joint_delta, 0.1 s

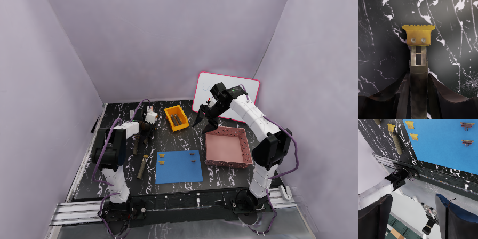R joints 21 109 113 -78 -34 42, 314 -63 237, 1 58 -81, -26 -79 -56, 59. L joints -7 112 70 -16 12 18, 435 226 18, 50 -27 -82, -47 -88 1, 22. Camera -124 68 826, 64 -4 -76, -5 -100 1

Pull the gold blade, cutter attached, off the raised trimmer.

R500501491508500507499 L498478511469498500478
